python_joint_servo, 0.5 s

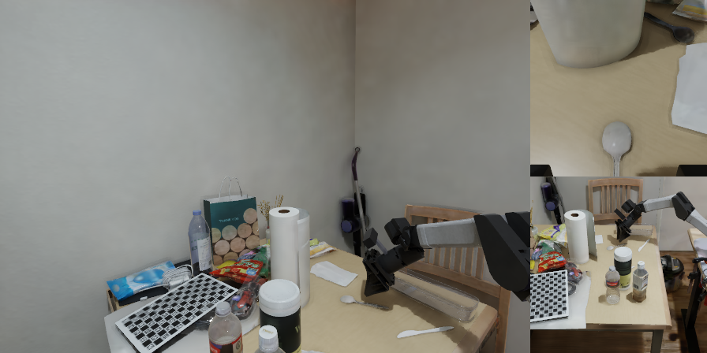R joints -30 152 129 -33 -40 -44, 563 -228 51, 69 34 -64, 44 -90 0, 30. Camera 156 441 518, 80 -58 -14, -59 -80 -4
arm.servo_j([-0.528, 2.660, 2.257, -0.578, -0.699, -0.764])
arm.gripper.move(0.030)

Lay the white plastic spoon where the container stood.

arm.servo_j([-0.525, 2.718, 2.246, -0.523, -0.676, -0.750])
